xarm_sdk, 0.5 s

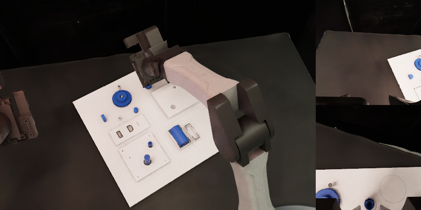R 501 -99 51, 58 18 -80, 29 -96 0, 35. L 340 245 219, 75 0 -66, -1 -100 -1, 72. Camera -4 -3 809, 47 -12 -87, -25 -97 0
right.set_servo_cartesian([501.0, -99.4, 51.4, 179.9, -37.3, 16.9])
right.set_gripper_position(403)
left.set_servo_cartesian([339.7, 245.3, 219.3, -178.8, -48.9, -1.3])
left.set_gripper_position(826)

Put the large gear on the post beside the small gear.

right.set_servo_cartesian([501.6, -96.8, 32.8, 179.6, -36.0, 17.5])
right.set_gripper_position(384)
left.set_servo_cartesian([339.5, 245.3, 219.5, -178.8, -49.0, -1.3])
left.set_gripper_position(827)
